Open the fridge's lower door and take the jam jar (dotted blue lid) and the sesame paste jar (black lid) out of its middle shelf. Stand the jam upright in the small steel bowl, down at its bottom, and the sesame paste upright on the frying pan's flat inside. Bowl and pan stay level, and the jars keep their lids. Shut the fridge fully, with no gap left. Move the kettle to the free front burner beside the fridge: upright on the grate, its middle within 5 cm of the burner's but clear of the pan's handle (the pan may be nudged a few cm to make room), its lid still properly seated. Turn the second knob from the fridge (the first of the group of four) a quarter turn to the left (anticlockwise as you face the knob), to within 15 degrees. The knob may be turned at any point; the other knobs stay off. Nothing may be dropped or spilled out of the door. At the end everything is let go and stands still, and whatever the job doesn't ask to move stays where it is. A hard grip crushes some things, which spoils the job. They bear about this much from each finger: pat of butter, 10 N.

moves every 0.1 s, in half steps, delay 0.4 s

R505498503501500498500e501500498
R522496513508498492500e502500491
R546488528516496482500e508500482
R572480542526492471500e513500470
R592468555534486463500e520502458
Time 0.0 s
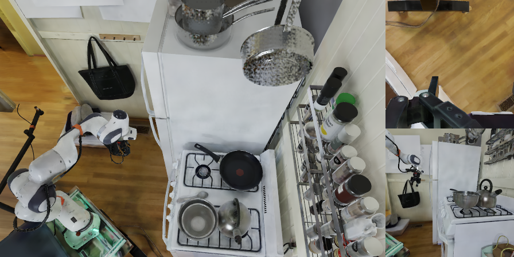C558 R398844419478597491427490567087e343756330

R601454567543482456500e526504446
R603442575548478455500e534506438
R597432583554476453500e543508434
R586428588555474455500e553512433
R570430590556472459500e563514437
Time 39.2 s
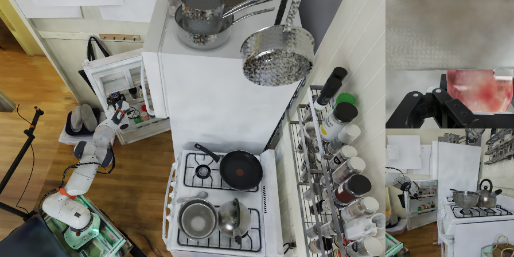C558 R352886571463500593407497463067e364834410

R528482512527514508490
R525484510519512503490e474542502
R525486508515510502490e478532501
R520486507513510501490
R514486507512508499490
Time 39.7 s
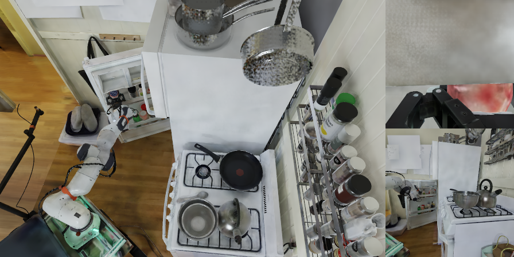C558 R351884573467479592406496465067e364844410

R514488505510506500490
R513496501506504499490
R510502500
R506502500
hold
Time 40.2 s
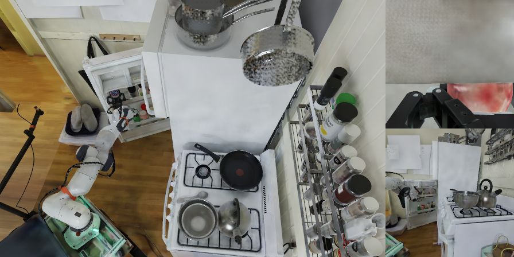C558 R353882574470474592405496468067e362847410

hold
hold
hold
hold
hold
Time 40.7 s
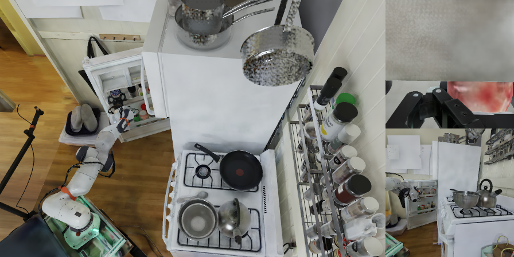C558 R355882574472471592405498470067e361849410

hold
R503498489505500503490
R507492480510500506490
R516482457521500509490
R526476438528500512490
R532476422532500511490
R532478414529500509490
R529476410522500507490
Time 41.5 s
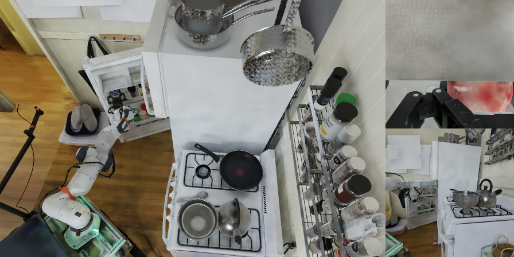C558 R354881573472468590405497469067e362849410

R524472407517500504490
R523464403506500500490
R524458399
R530454389484500496490
R533452376473502492490
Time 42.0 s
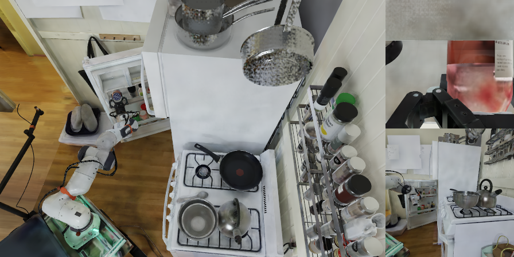C558 R361877561476446581405496469067e365843409

R543446357460502489490
R550442339451504487490
R564440311445506487490e475236383
R568450287441506486490e463246359
R570456268439506488490
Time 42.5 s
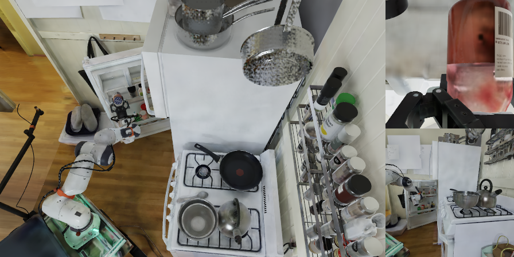C558 R367871547474446580405498468067e367824407

R568454262440508490490
R566448263443508494490
R563444268445508493490
R560438271450510496490
R561432274452514498490
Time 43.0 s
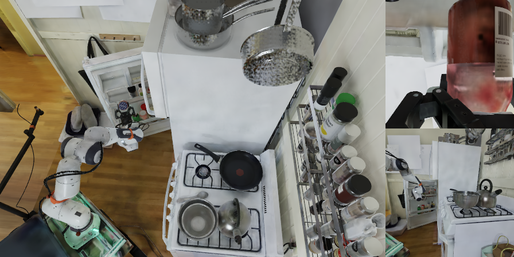C558 R384860522474471592404502474067e366788391

R560426277454520499490
R556422280459524500490
R553414283462530503490
R549408286466536504490e412482240
R550408289468538504490e410508248
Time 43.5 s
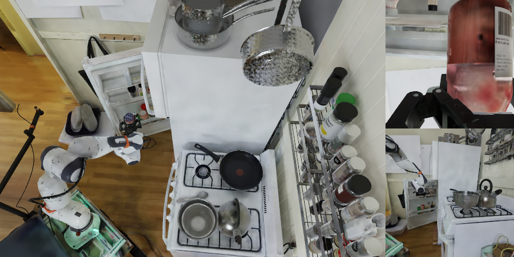C558 R403850488481502598402501481067e360764360

R551408291470540505490
R555416299472538505490
R561422305474540504490
R576434310478540503490
R587444313480540503490
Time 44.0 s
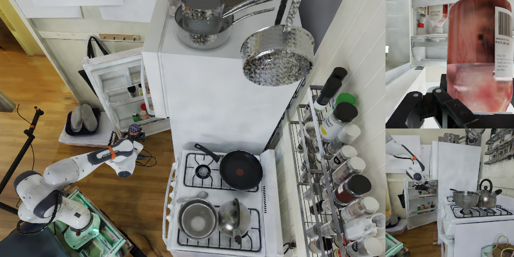C558 R420835455503525597400499503067e349757324

R595458320482540500490
R601468326482542500490e417526473
R606478337484540502490e441514494
R610484347486538501490
R618490353488536501490
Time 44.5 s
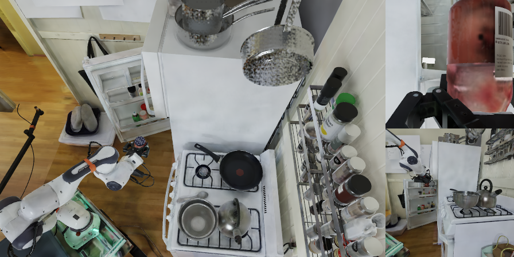C558 R436822422523540589404496527067e335762300

R625490357490536500490
R632492362490536502490
R637496365488534503490
R642498366486534503490e557474539
R644498367486534503490e570474540
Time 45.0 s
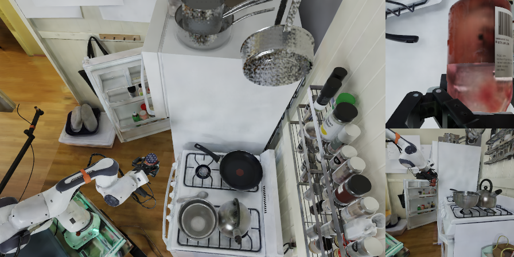C558 R457819394542546578413496549067e327764299

R644496367487534505490
R645494371488534503490
R646492375488534503490
R646492377488532503490
R645492379489532505490
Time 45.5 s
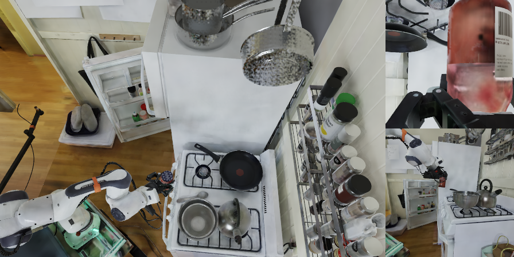C558 R480819368556550566425496566067e333761305

R645492381491532504490
R634492394491528504490
R621492408490526502490
R597494433490520502490
R573494453492514502490
